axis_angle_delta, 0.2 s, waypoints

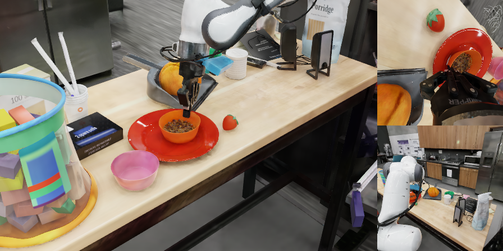R 561 402 48, -8 24 -97, -31 92 26, 3. Camera -157 1220 721, 55 -63 -55, -75 -66 0

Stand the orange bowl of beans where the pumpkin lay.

position: -0.4 -1.3 5.1; rotation: -0.94 -0.06 0.33 0.9; gripper: 0.0
